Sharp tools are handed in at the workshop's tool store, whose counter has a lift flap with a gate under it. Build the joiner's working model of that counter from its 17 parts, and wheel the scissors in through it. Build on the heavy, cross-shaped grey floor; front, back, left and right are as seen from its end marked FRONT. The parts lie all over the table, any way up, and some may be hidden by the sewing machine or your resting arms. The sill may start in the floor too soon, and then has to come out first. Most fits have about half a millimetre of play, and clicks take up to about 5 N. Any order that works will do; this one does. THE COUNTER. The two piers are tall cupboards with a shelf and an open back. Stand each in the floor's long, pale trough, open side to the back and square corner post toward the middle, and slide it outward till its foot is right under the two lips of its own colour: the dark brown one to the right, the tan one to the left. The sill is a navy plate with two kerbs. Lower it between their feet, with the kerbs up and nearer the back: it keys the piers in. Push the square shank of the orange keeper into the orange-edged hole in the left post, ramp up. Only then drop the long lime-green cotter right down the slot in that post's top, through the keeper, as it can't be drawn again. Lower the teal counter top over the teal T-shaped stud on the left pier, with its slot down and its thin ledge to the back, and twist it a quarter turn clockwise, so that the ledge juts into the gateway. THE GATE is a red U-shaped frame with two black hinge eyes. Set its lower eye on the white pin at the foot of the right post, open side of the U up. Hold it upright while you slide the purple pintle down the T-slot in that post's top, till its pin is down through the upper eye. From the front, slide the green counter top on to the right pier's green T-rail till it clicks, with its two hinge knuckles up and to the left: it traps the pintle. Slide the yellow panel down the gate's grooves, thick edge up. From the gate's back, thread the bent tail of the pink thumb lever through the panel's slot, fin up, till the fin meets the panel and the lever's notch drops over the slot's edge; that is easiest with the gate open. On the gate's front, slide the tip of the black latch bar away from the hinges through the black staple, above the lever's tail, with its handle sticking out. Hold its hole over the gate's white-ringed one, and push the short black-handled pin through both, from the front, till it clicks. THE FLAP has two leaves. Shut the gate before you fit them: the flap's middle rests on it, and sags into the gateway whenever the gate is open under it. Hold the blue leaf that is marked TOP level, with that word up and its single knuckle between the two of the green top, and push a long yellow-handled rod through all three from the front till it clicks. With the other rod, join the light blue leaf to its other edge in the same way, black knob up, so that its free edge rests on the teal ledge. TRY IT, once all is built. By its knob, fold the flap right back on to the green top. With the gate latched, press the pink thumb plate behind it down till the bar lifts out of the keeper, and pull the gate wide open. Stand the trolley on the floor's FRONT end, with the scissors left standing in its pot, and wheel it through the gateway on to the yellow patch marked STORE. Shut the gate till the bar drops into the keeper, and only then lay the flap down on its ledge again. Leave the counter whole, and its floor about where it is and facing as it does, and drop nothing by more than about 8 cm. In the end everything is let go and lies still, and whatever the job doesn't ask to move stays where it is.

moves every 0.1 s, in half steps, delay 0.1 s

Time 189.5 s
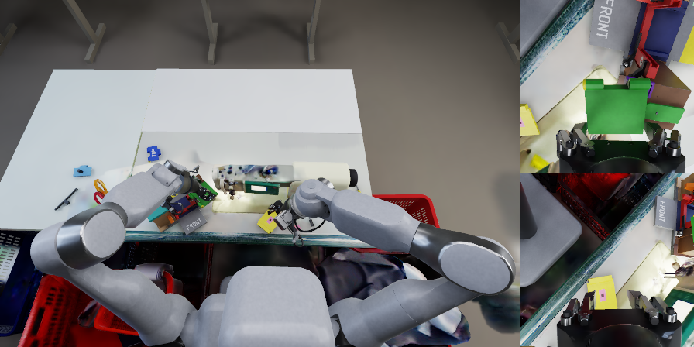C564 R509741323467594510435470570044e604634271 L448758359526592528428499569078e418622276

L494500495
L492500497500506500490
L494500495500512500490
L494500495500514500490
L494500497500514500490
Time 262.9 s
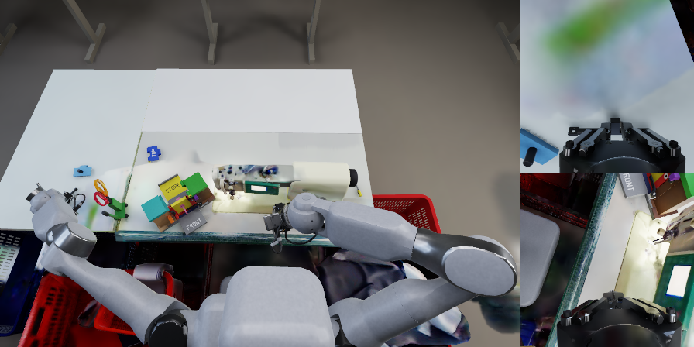C564 R509741324475594524471469591000e605635271 L279791358457584532443502418014e374683283

hold
hold
hold
L500480500
L498464500
L502426502
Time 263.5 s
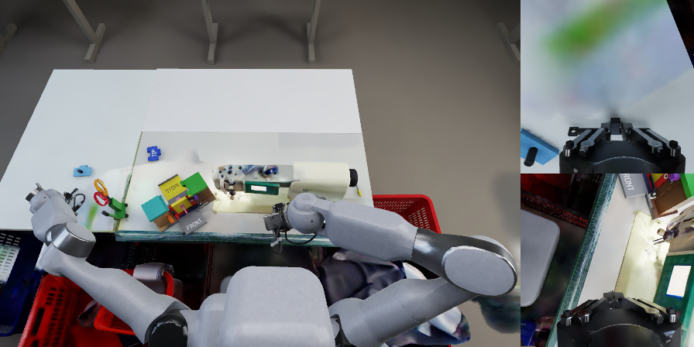C564 R509741324475594524471469591000e605635271 L280790358457585532443502418014e374681282

L508402501
L528396503
L544408500
L564416498
L572412498502504498490
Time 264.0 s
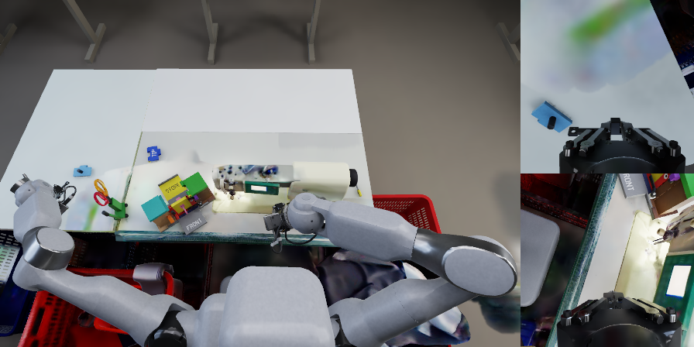C564 R509741324475594524471469591000e605635271 L285768356456584531444501417014e374664273

L583404497502508498490e531404451
L585398494500510500490e542404454
L585396490498510500490
L585400490500508498490
L587402490500508500490
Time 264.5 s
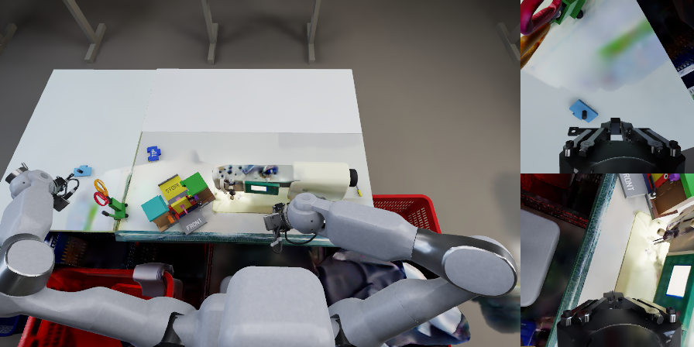C564 R509741324475594524471469591000e605635271 L306744355459585533438501421014e382642260

L591406490500508500490
L603422489500510500490
L612436488500510500490e568434460
L624462485500508498490e569440466
L626476483498508500490
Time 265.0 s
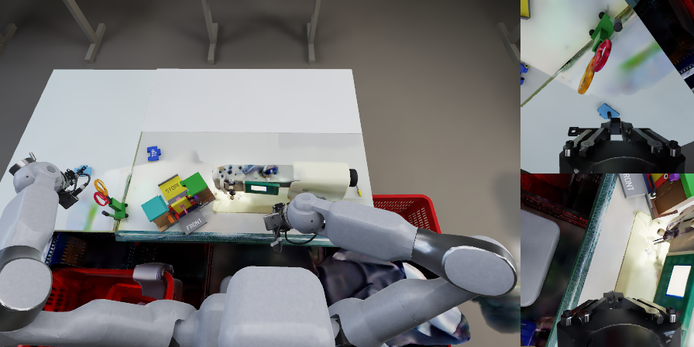C564 R509741324475594524471469591000e605635271 L331724352462585536433502426014e396625249

L630494482498510500490
L634496488500510500490
L634500486498510500490
L634500486498510500490
L634500486500510500490
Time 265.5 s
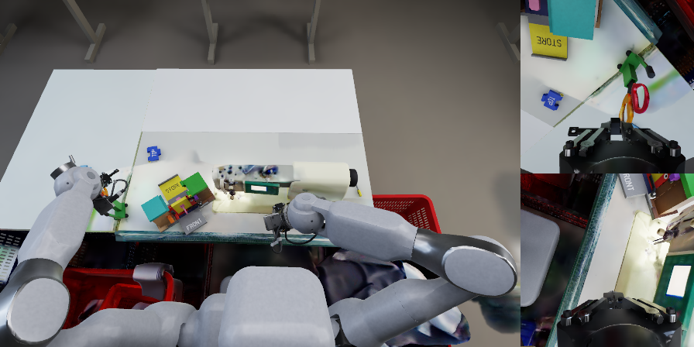C564 R509741324475594524471469591000e605635271 L363722348465586538428501431014e410616241

L634498486500510500490
L634498486500510500490
L632498486500510502490
L632500484500510502490
L632498486500512502490e520494482
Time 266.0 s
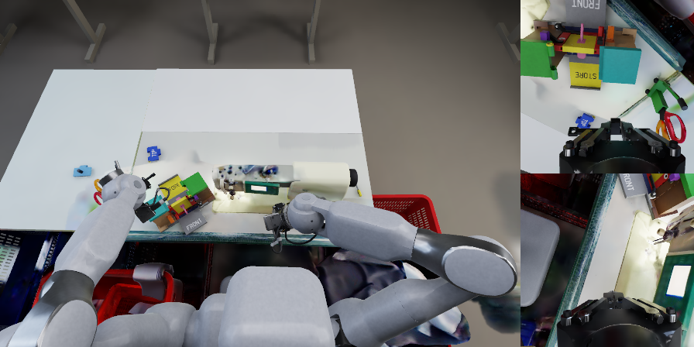C564 R509741324475594524471469591000e605635271 L397722345469586540423502436014e423611236

L630500486500512502490e505500486
L636502488500510498490
L624528487500510500490
L609552490500512502490e500500548
L572598484496510502490e474508586
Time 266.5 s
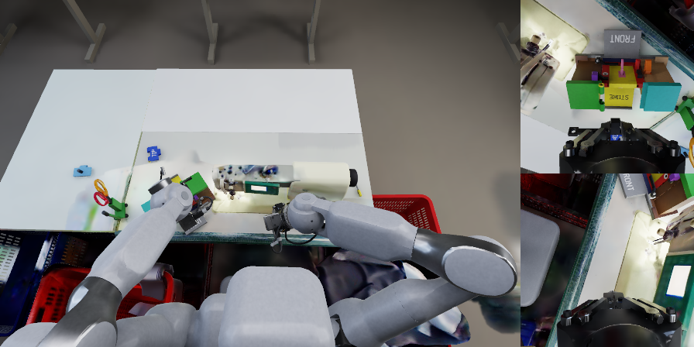C564 R509741324475594524471469591000e605635271 L428725343472585544418503443014e430609237

L545626488496508500490
L515640487494504499490
L499642486494502501490e481536641
L471636487e464550635
L461634484494500499490
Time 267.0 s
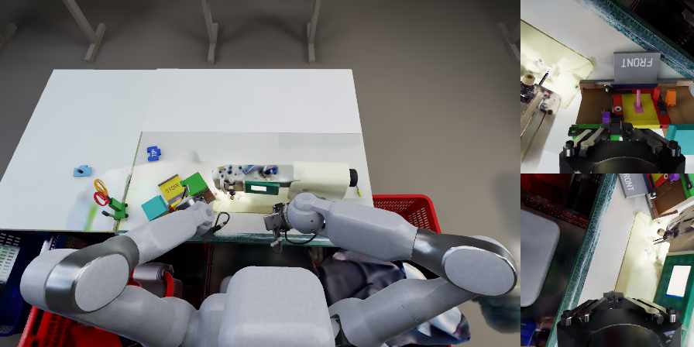C564 R509741324475594524471469591000e605635271 L434753343473585546416502446014e426614263

L452590498
L457552506494498499490
L470520521e474520520
L476512518e477516514
L487508511
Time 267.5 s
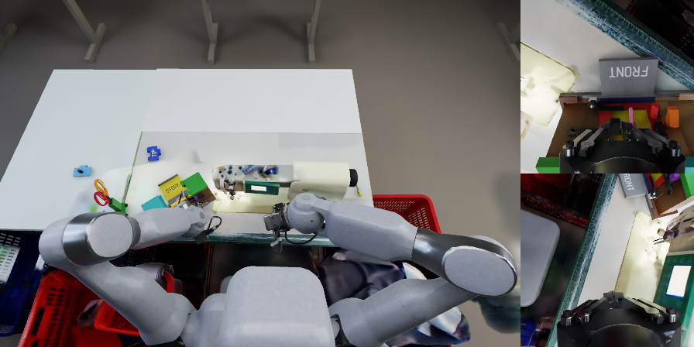C564 R509741324475594524471469591000e605635271 L426769345474586544416502446014e421622278

L494506501
L498504498
L498504498
L498504498
L498504498
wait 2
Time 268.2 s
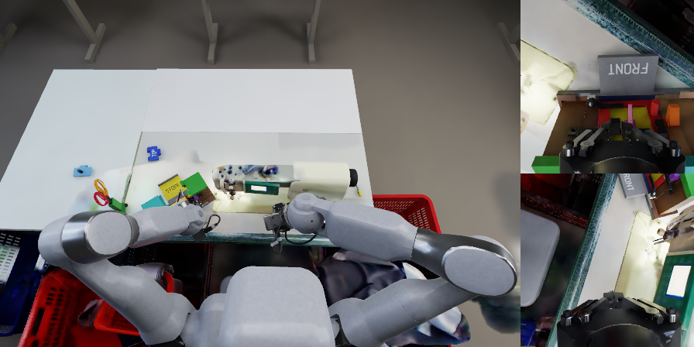C564 R509741324475594524471469591000e605635271 L425770346474586544416502446014e419623279

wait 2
L498502498
hold
L494502495
L492500495
L493500493
L491500491
L491498491
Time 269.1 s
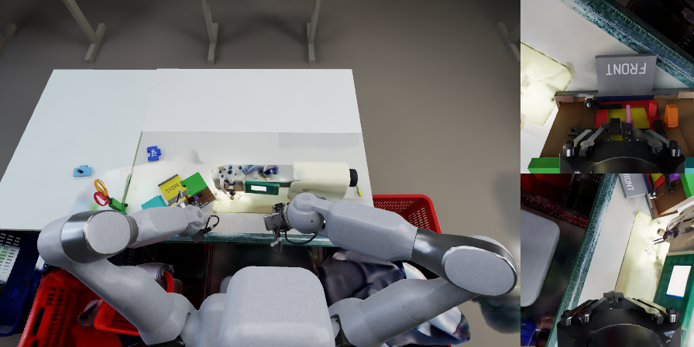C564 R509741324475594524471469591000e605635271 L424770345474586544415502447014e419623279

L487498489
L483498488
L481500486
L500500500500500500490
hold
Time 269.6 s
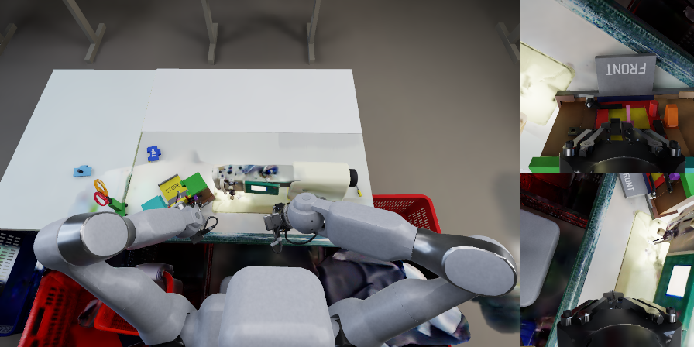C564 R509741324475594524471469591000e605635271 L424770345476586545415503448014e418623278

hold
hold
hold
L500502496500498502490
L504504496500494502490
L508504497498494502490
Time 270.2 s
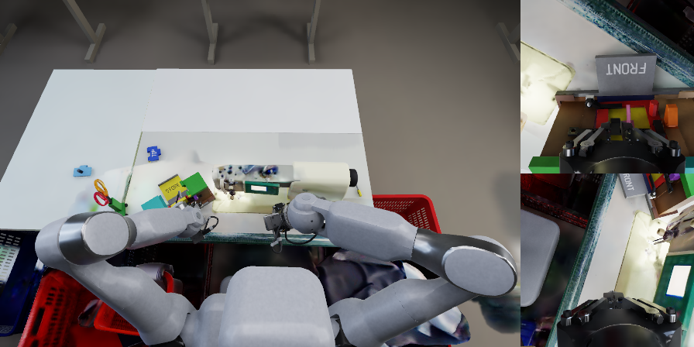C564 R509741324475594524471469591000e605635271 L424770345474586545416503446014e419623279

L506504497
L504502500
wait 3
L500500498
L496500496
L493500493
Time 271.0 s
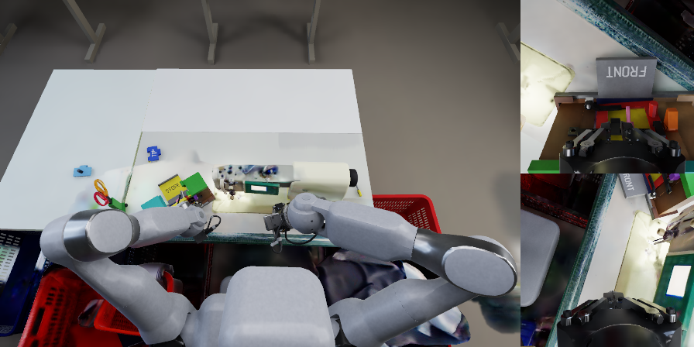C564 R509741324475594524471469591000e605635271 L425771344473586543417501445014e419623280

L491500493
L489498493
L487498491
L485500489
L481500486
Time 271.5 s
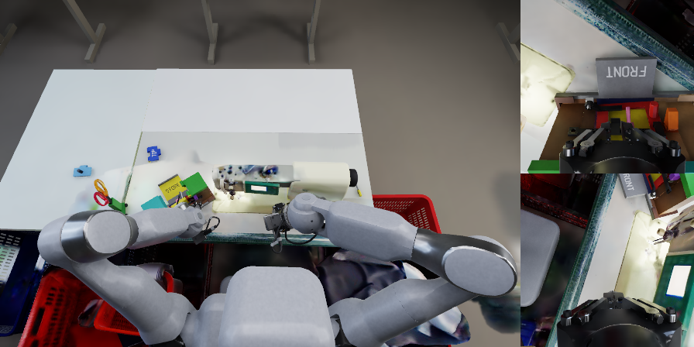C564 R509741324475594524471469591000e605635271 L425771344474586544416503446014e419623279

L481500486
L500500500500500500490
hold
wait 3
L500500498498496500490
L502498498498492500490
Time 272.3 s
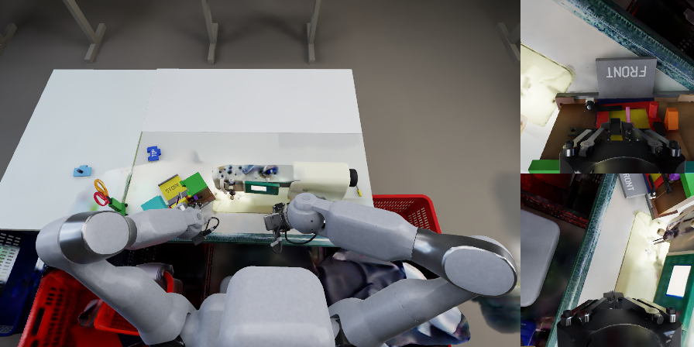C564 R509741324475594524471469591000e605635271 L425771344475586545416503446014e418623279

L504498500498492502490
L506498501498492502490
L504500500
hold
hold
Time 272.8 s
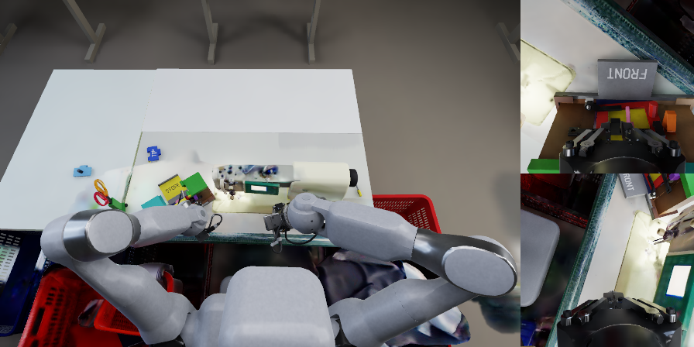C564 R509741324475594524471469591000e605635271 L425770344471586542419501441014e420623280

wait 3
L500500500
L496498496
L495498493
L491498493
L489498493
L487498491
L485500489
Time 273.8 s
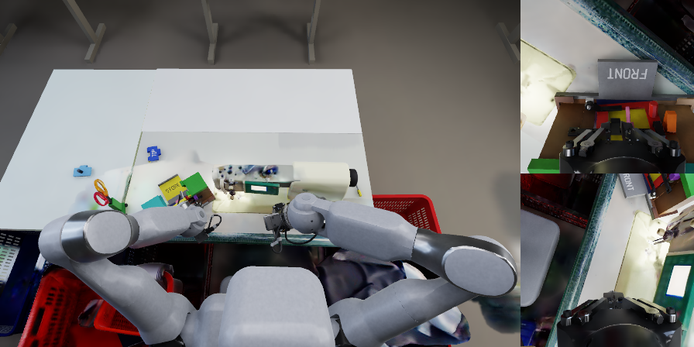C564 R509741324475594524471469591000e605635271 L425770344473586542418502442014e419623280

L481500486
L481500486
L477500484
L500500500500500500490
hold
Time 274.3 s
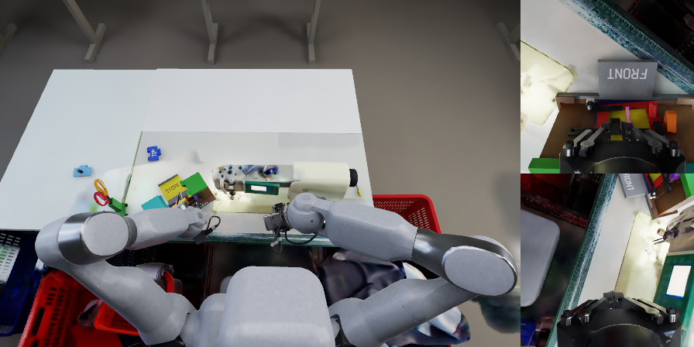C564 R509741324475594524471469591000e605635271 L425770344474586543418504443014e418623279

hold
hold
hold
L498500500500496502490
L500502500500492502490
L502502502498490502490
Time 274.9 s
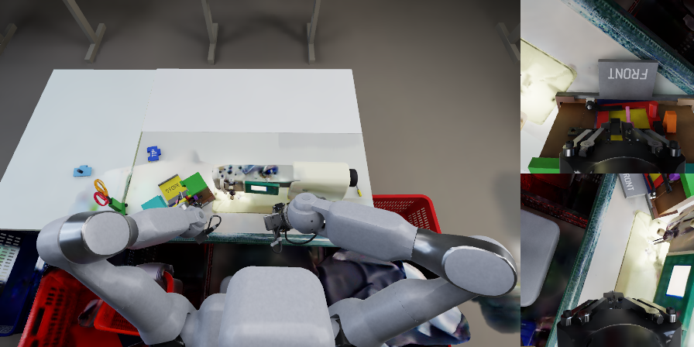C564 R509741324475594524471469591000e605635271 L425770344473586543419503442014e419623279

L502502502498490502490
hold
hold
hold
hold
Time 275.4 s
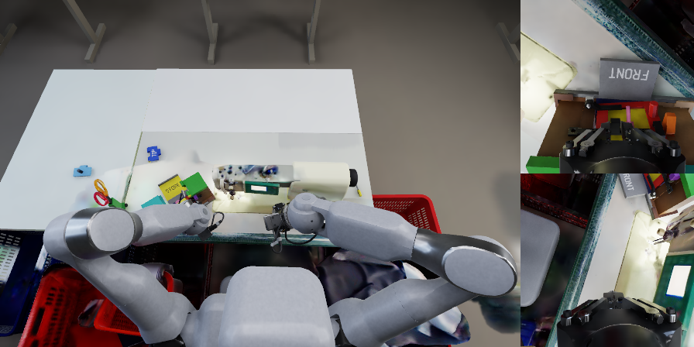C564 R509741324475594524471469591000e605635271 L425770344469586541422502437014e420624281

L500502498
L499502494
L495502491500498500490
L493502489
L491502489
L489502487
L485502485
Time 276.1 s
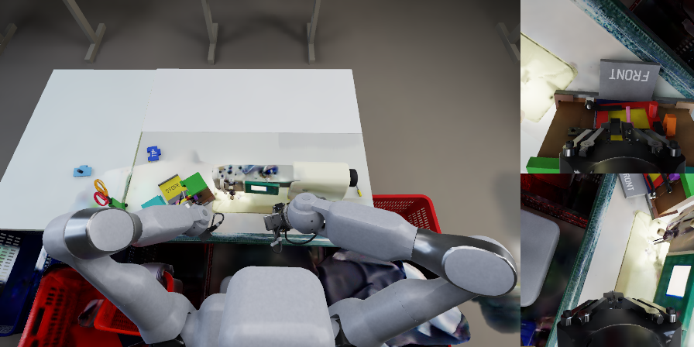C564 R509741324475594524471469591000e605635271 L426771344470586541422503437014e419624281

L482502482
L482502482
L480502480
L500500500500500500490
hold
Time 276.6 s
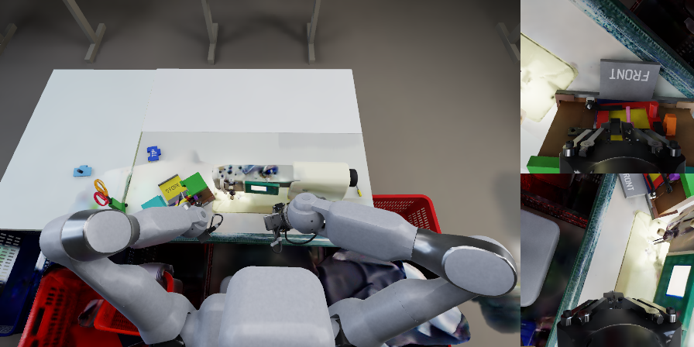C564 R509741324475594524471469591000e605635271 L426770344471586543421504438014e419624281

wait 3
L500500498498496502490
L504498498496492502490
L506496503498492502490
L504498504
L502500502
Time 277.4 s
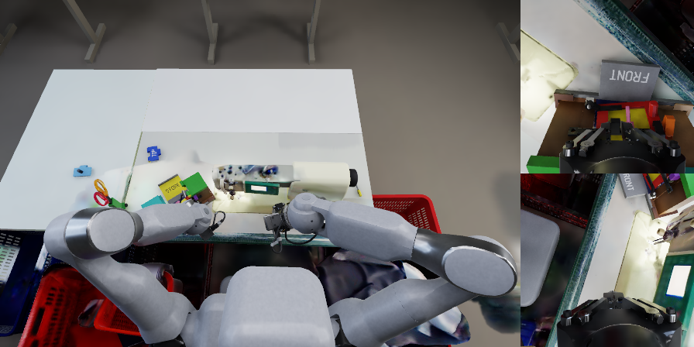C564 R509741324475594524471469591000e605635271 L426770343468586539424502435014e420624282

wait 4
L500498500
L496498498
L492498495
L491498491
L489498491
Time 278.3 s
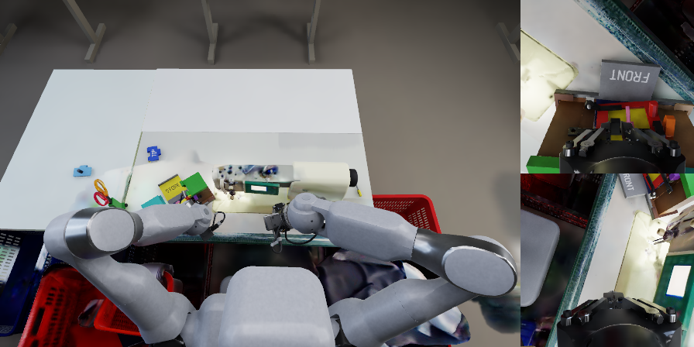C564 R509741324475594524471469591000e605635271 L426770343469586540424502435014e420624282

L487498489
L483500486
L481500484
L481500484
L480500482496496504490
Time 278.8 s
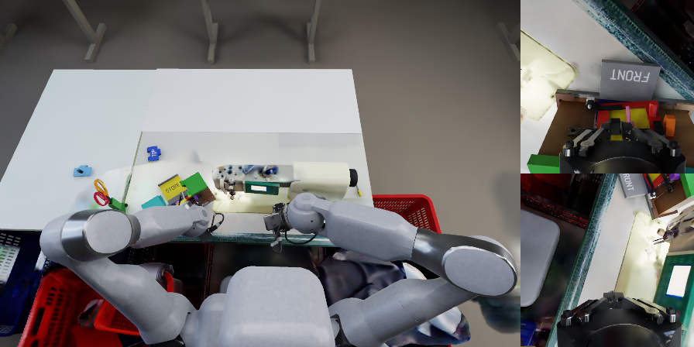C564 R509741324475594524471469591000e605635271 L426770343470586542423504436014e419624280

L500500500500500500490
hold
hold
L498500496
L498500496
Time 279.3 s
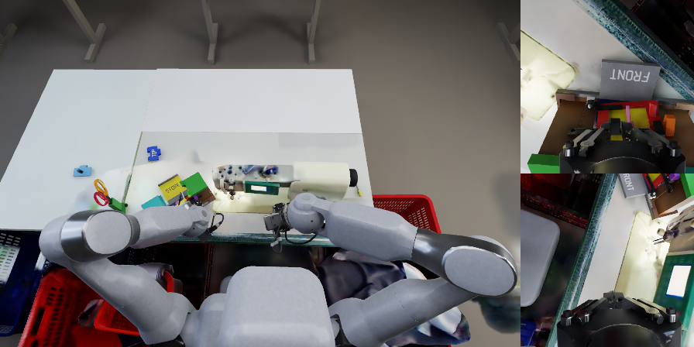C564 R509741324475594524471469591000e605635271 L426770343470586542423504437014e419624280

L500504498498496502490
L502506498496492502490
L504506500496492502490
L506506501496492502490
L506504501
L504502502
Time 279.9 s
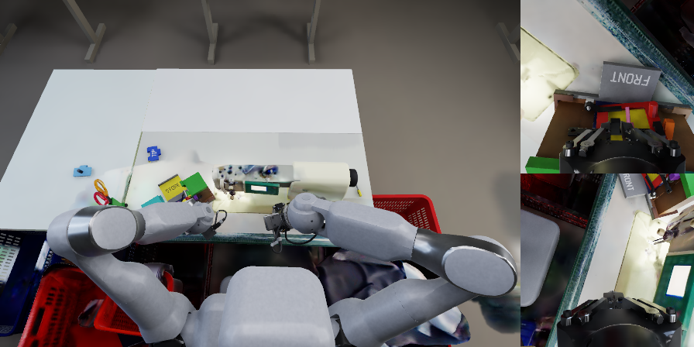C564 R509741324475594524471469591000e605635271 L427771343467587537427501432014e420625283

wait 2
L498498500
L496498498
L492498495
L491498493
L491498491
L489498489
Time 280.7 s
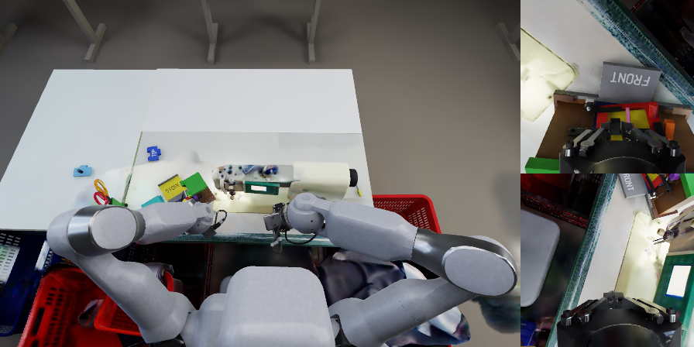C564 R509741324475594524471469591000e605635271 L426771343467587538426502432014e420625283

L485498487
L483500484
L481500484
L500500500500500500490
hold
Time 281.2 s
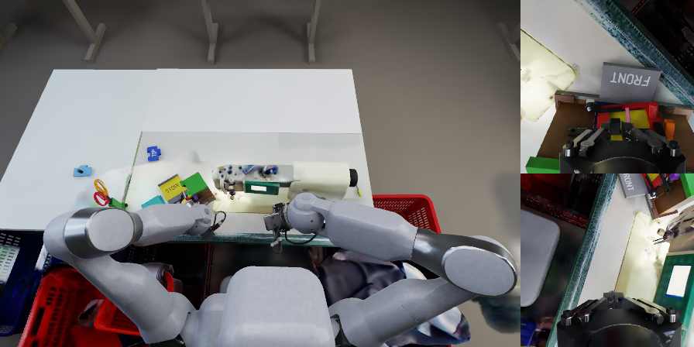C564 R509741324475594524471469591000e605635271 L427771343469587539426503433014e419625282

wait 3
L500500500
L502500502
L504498504
L506498505500496502490
L506496505500492502490
L507494507500492502490
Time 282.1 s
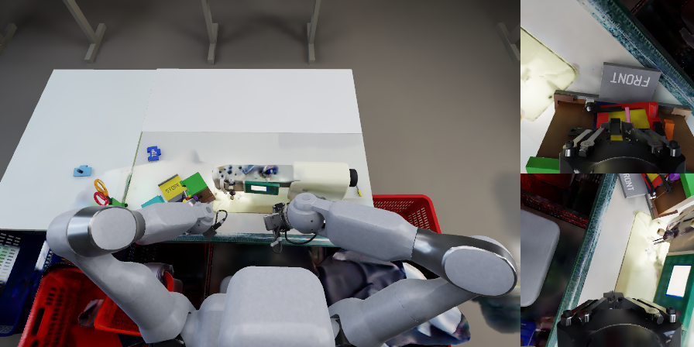C564 R509741324475594524471469591000e605635271 L427771342467587537428502431014e420625283

L505496507
L505498507
L506498505
L506498505
L506498505
L504498504
L504500504
L502500504
L502500502
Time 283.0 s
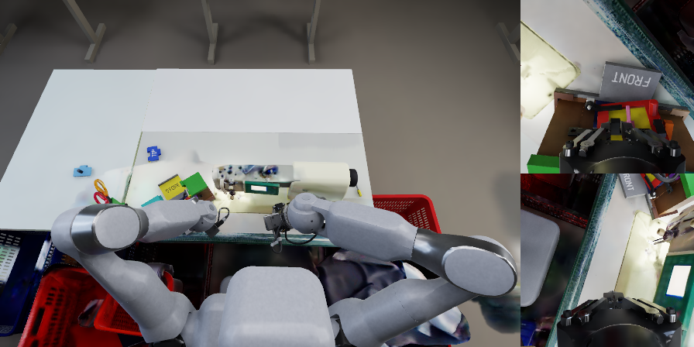C564 R509741324475594524471469591000e605635271 L427770343465586536430501429014e422625284

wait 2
L506500497500498500490
L513500493502496500490
L509500489
L499502486498496500490
L493502491
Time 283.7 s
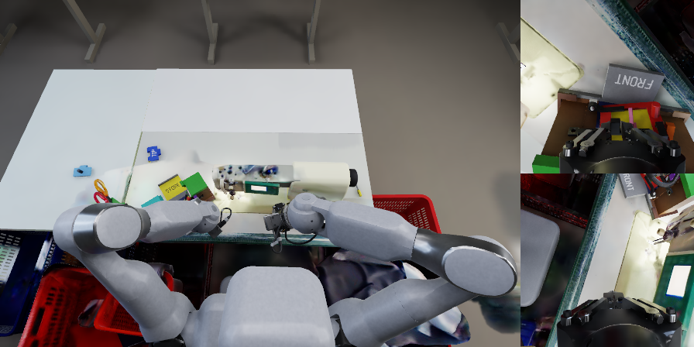C564 R509741324475594524471469591000e605635271 L429770342464586536431502428014e422625284

L492500497
L492500497
L494500499
Le508494497
Le508494497
